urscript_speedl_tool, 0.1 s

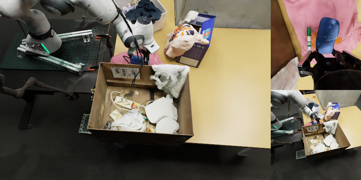R 76 987 719, 9 100 -2, 12 1 99, 57. Camera 1046, 0 89 46, 100 0 0

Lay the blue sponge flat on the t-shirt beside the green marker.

speedl(in_tool([0.004, 0.002, 0.030, 0.00, 0.00, 0.00]), a=5)
rq_move(206)
